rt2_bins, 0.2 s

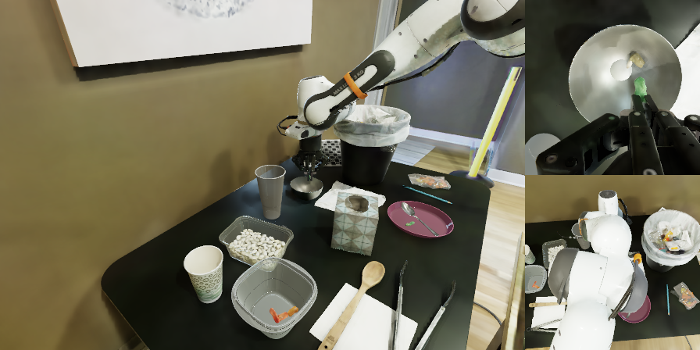R 694 -117 97, -2 -1 -100, -82 -57 3, 7. Camera 214 600 562, 63 -62 -47, -72 -70 -4

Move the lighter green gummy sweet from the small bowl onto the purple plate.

0 119 127 145 127 127 112 255
